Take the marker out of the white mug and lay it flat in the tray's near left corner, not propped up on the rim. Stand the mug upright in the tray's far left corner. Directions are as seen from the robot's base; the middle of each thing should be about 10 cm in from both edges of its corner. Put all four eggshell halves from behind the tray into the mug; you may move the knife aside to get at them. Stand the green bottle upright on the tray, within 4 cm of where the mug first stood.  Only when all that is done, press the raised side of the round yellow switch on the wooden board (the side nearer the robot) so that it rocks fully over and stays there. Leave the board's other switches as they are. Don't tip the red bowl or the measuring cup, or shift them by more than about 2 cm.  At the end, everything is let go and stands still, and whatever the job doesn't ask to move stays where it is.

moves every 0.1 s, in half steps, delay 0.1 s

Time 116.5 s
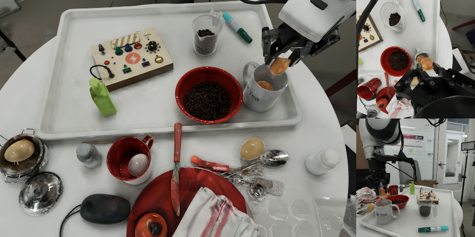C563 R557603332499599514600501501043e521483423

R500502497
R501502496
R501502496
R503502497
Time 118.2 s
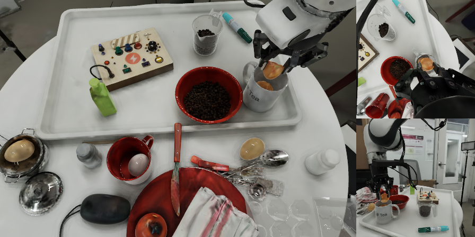C563 R557610332505599516596500472043e520487421

R501540486494504501490
R500530484496504502490
R500520484496504502490
R500512484495502503514
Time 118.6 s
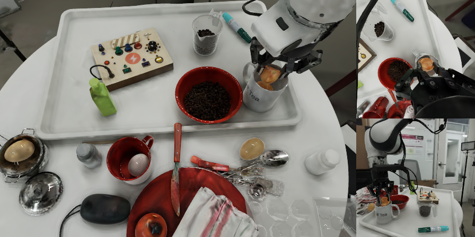C563 R557614333505599516596500471043e520489420

R500508484495502503505
R500506487495502503505
R500508487495502503500
R500508490
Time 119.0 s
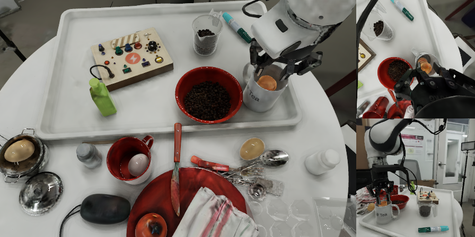C563 R557614332505599515596500471048e521490420

R501508493
R501504496
hold
hold
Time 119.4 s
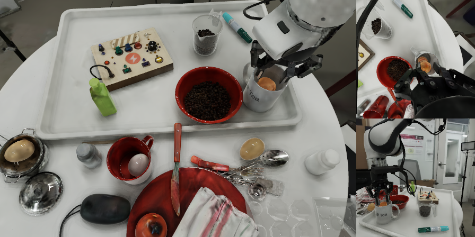C563 R557615331504599514595501470048e522490420

hold
R499472502
R497446503
R472438516496492499500
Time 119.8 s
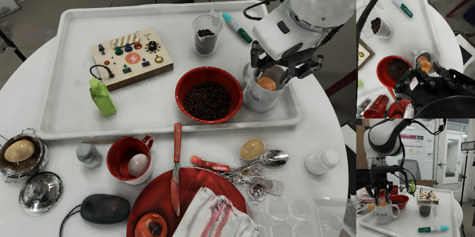C563 R557614330504599513595500470048e521489421

R445436533491484498500
R430446546490480500500
R413464561487474500500
R405480570486470502500
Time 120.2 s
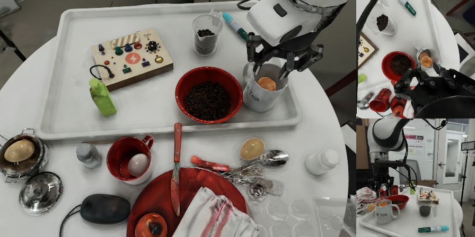C563 R551607329505600507597497475048e518482423

R403490576486466502500
R402494580483466502500
R403492579483464502500
R406490578483464502500
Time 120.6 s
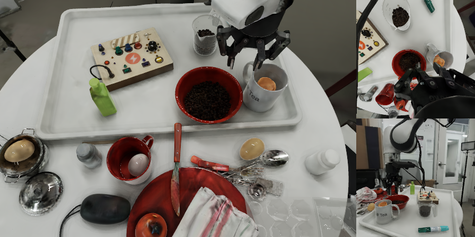C563 R537609335504600498599495488048e511473427

R408488580483464502460
R412488578482464501460
R414490577482464501460
R417490577482464501465
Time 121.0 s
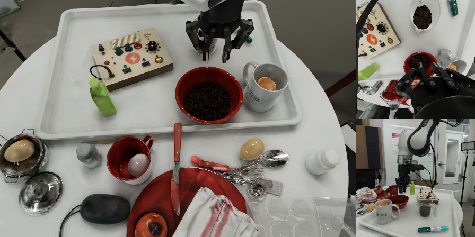C563 R522610341505599489600495502026e504468431

R419490576482464501474
R424488572483464499484
R425490571483462499493
R426490569483462499500
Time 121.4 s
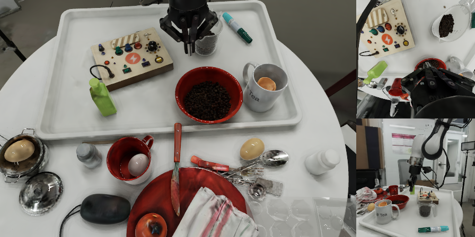C563 R508612348507598481599496516000e495465435

R429492566482462501500
R438504558483466499500
R453512549484470500500
R470518537486472499500
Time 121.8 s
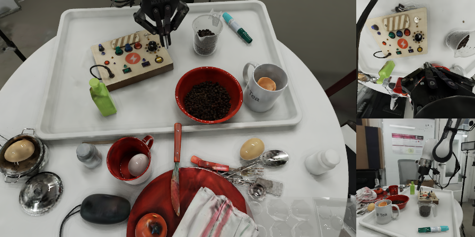C563 R494613354509596474596499528000e485465438

R486522527488476498500
R496520520490478497500
R506518512493482497500
R512516507495486496500
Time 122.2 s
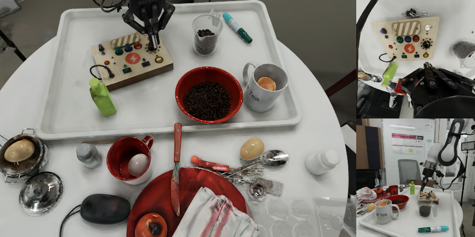C563 R489617357511595470594500535000e480468439

R517514501497488497500
R518512497497488497500
R518512494496488499500
R516514493496488499500
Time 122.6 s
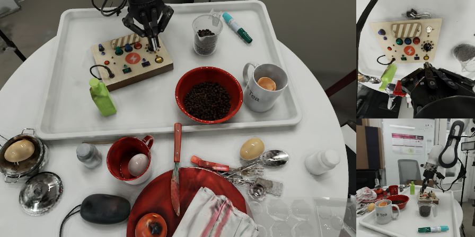C563 R489620357512595470593499536000e478470438

R517512495496490499500
R515508497496490499500
R514504498496490499500
R513500500497490500500
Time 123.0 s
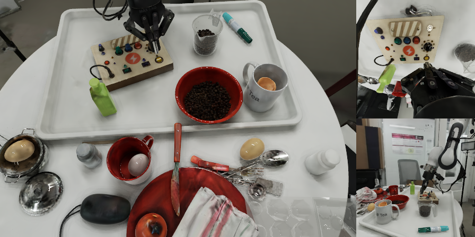C563 R490622357513594470593499536000e477472437

R510498500497490500500
R512496502497490500500
R512496502497490500500
R510496503497492500500
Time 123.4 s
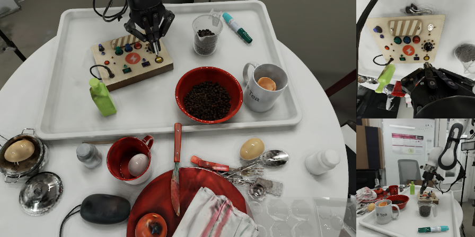C563 R490622356513594470592499538000e477473437

R507496503
R505498504
R503498505
R503498505
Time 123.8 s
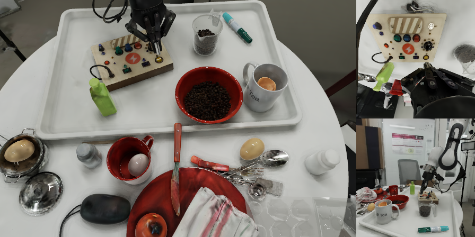C563 R491622356514594469592500540000e477473437

R502498504
R500498503
hold
hold
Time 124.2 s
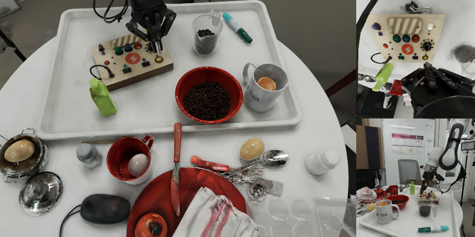C563 R491622357514594469592500540000e477473437

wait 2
R500512503
R499522504
R497528503
R495532503
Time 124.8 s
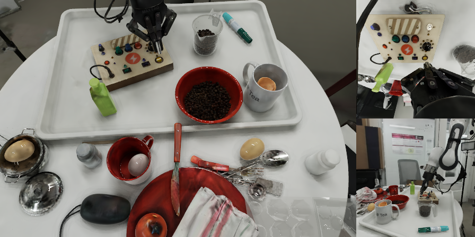C563 R492623357515594469592499540000e476473437

R494534501
R493530497
R492528494
R492526491
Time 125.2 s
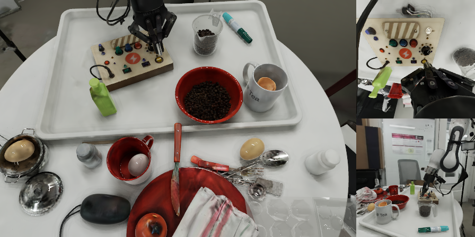C563 R492626359515594469592498540000e475476436

R493526489
R493528489
R493524489
R492518488
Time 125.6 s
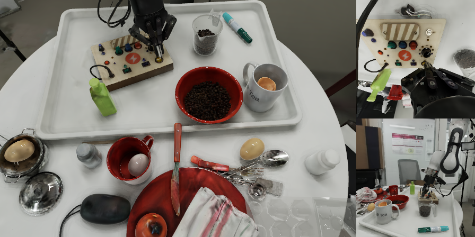C563 R492628359516594469592498540000e475477435

R492514488
R492512488
R492512488
R492512488
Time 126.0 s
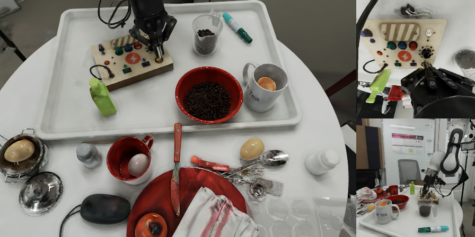C563 R492629359515594469592498540000e476478434

R493512489
R496510492
R497510497
R498510499
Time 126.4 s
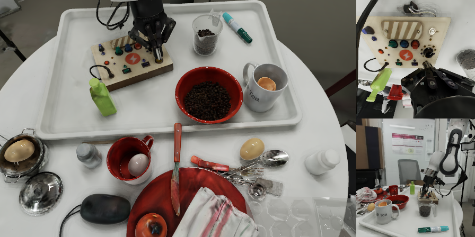C563 R491629357514594468591500541000e477478433

R499510502
R499510502
R500510503
R500510503
R500510503
R500510503
R500510503
R500510503
R500484503
R500460503
R496422512503500500540
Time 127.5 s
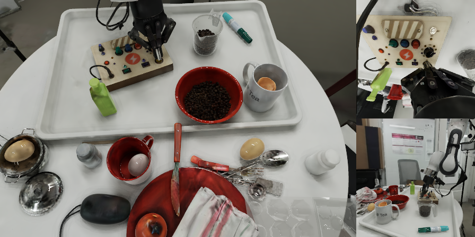C563 R491629357514594468591500541000e476477434

R492386522503500500540
R490378535503500500540
R487384548504500501540
R491418552507500501540
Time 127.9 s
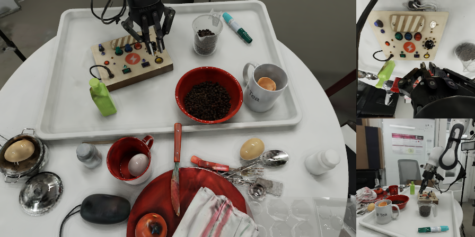C563 R489616355515593466592500540030e475471439

R500448548509498502540
R504468539509498502540
R508478532507498501539
R507480526506498499530
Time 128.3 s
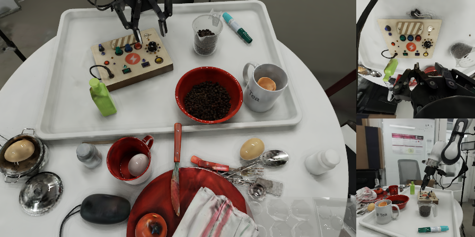C563 R489612358514593467592500540066e474466444

R506480525504498501521
R501480521504498501512
R497484516
R498490509
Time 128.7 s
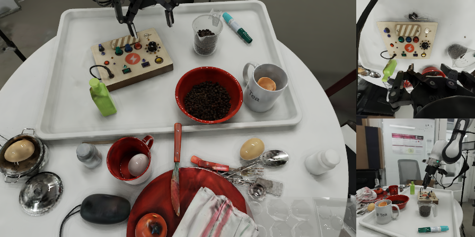C563 R489610361515594469591499541087e474464446

R499496504
hold
R503504497
R501504496
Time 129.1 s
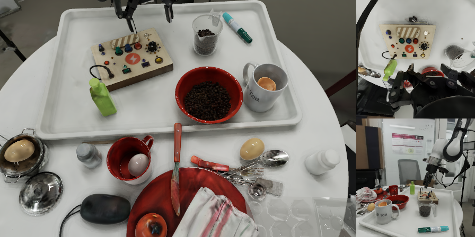C563 R489609362514594470591499541087e474463447

R499504494
R499504494
R499504494
R499504494
R499504494
R499504494
R499504494
R501504496
R501504496
R500502497
hold
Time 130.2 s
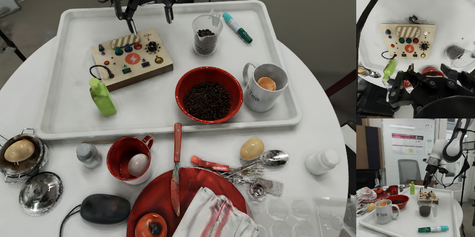C563 R489610361515594469591499541087e474463447

hold
hold
hold
hold
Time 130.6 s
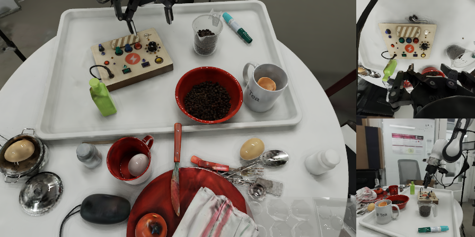C563 R489610361515594469591499541087e474463447

hold
hold
hold
hold
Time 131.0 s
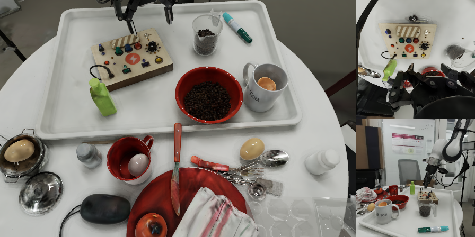C563 R489610361515594469591499541087e474463447

done
